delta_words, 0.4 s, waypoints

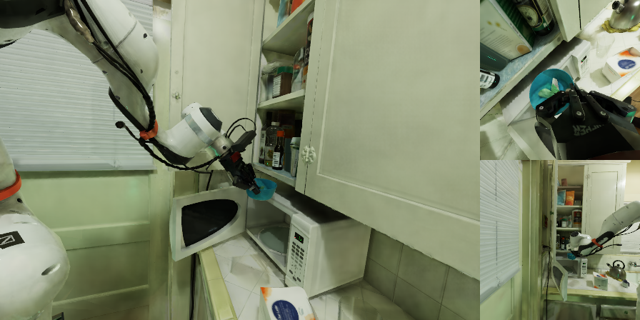R 69 182 648, 69 73 4, -32 35 -88, 5. Camera 503, 1 13 99, 100 -7 0

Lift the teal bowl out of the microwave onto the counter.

R left 3 up 3 near 5 tipnear 1 cw 1 close 5
